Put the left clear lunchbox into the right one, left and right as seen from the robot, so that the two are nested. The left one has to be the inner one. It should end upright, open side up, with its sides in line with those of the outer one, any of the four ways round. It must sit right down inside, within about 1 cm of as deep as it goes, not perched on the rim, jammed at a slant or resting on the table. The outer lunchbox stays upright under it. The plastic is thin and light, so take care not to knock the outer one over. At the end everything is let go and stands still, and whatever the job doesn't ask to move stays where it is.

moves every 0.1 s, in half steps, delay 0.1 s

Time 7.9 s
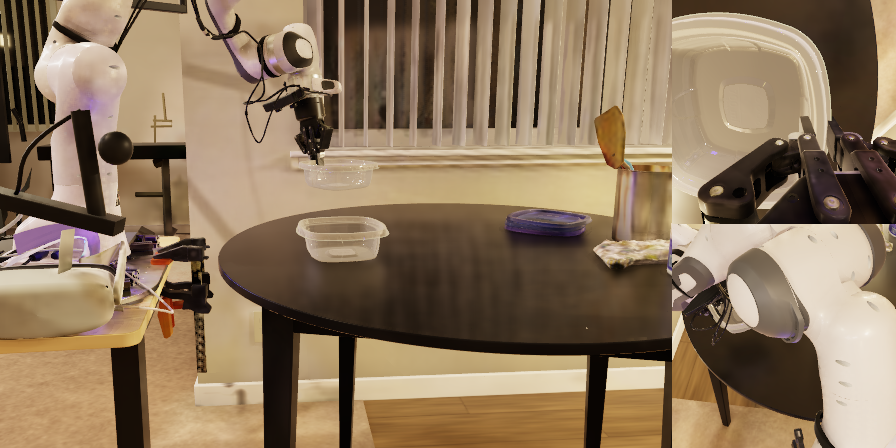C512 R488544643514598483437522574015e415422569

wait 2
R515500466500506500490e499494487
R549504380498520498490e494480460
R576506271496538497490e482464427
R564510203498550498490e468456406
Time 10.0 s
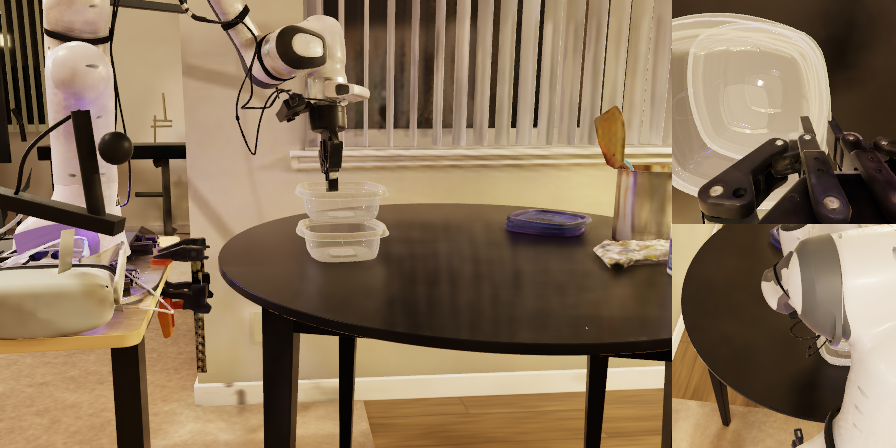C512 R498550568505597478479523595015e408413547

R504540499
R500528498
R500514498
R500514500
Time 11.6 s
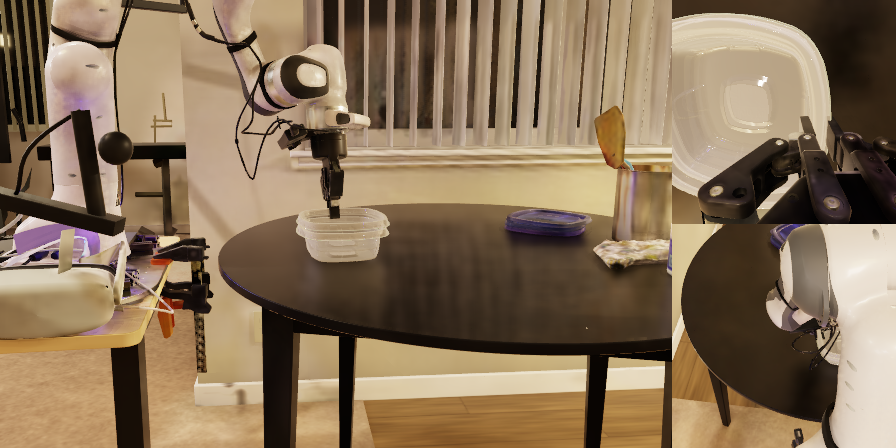C512 R498562568506597478480523595015e416417551

hold
R500500500498500502540
R500500500500500502540
R502498500500500500540
R500500500500500500540
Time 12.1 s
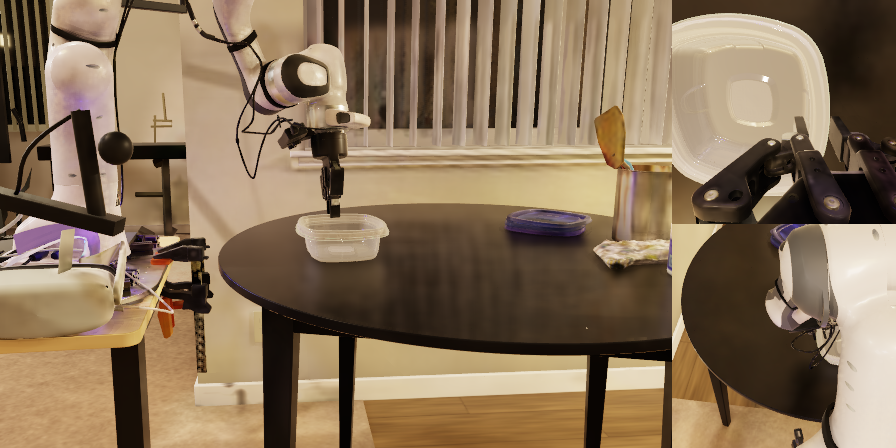C512 R498562568505597477480524595034e416416550

R499486504500500500540
R498470508500500500540
R495436515500500500536
R492414521500500502527
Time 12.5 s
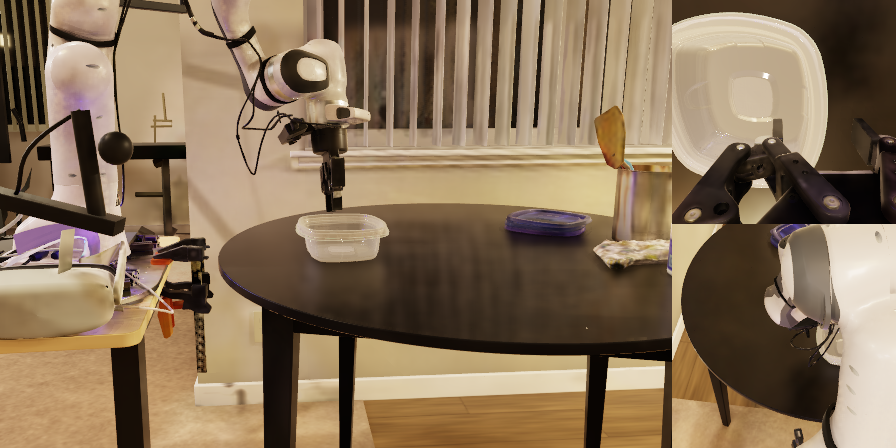C512 R498556570506597477480524595069e412415549

R491408523500500502518
R492414521500500502510
R496456511
R497488504
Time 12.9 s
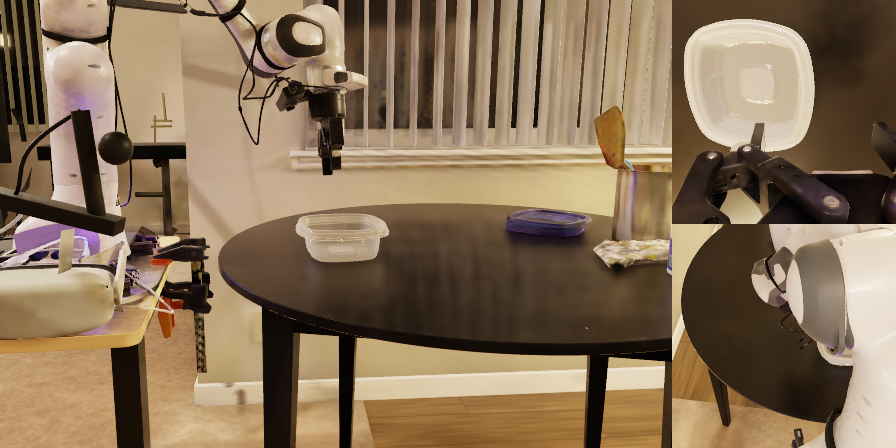C512 R497539574506597477480524595088e403411546

R500508500
R502504500
hold
hold
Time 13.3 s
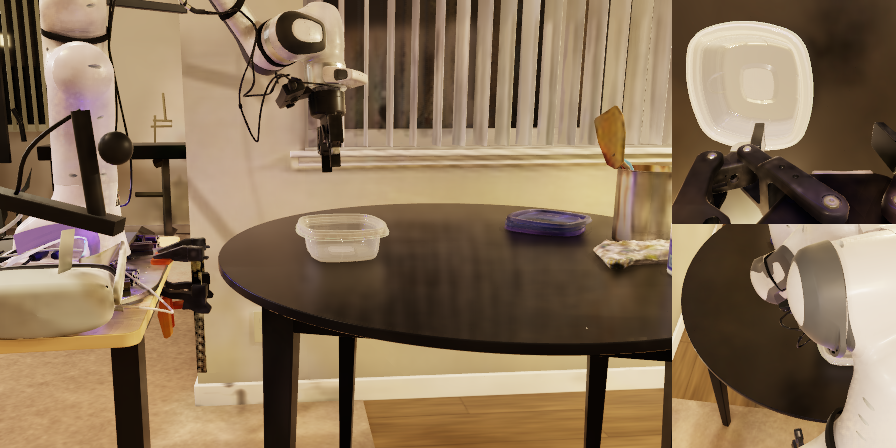C512 R497540574505597477480524595088e403411546

hold
hold
hold
hold
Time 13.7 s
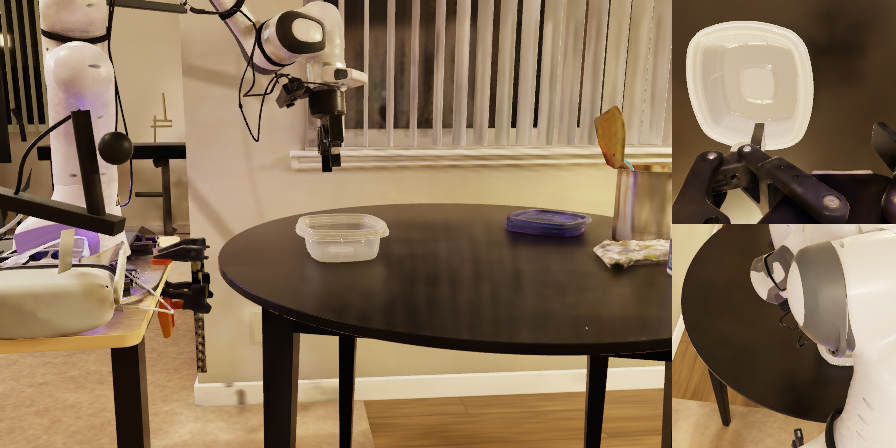C512 R497540574505597477479524595088e403411546

hold
hold
hold
hold
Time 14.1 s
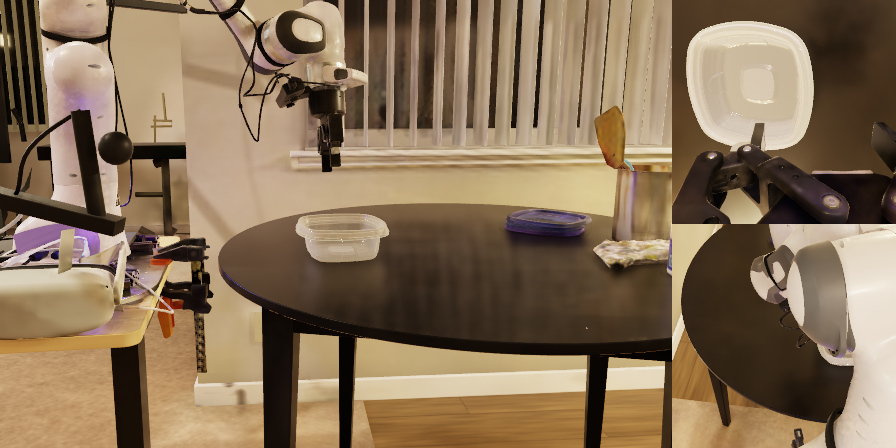C512 R497540574505597477479524595088e403411546

hold
hold
hold
hold
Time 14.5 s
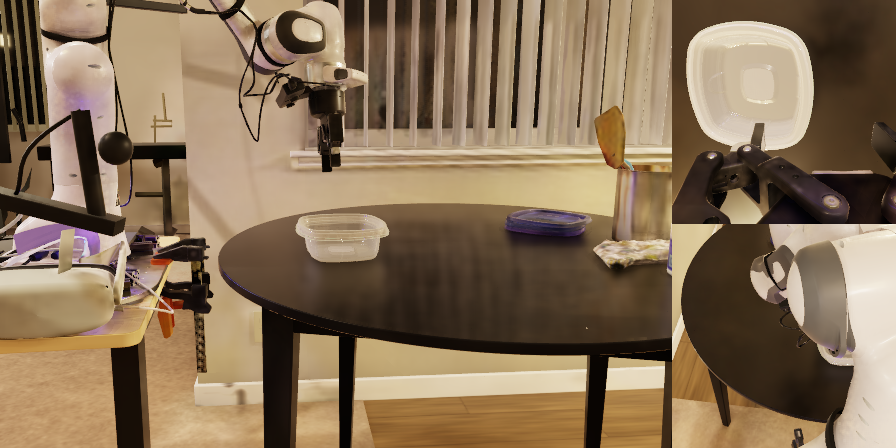C512 R497540573505597477479524595088e403411546

done
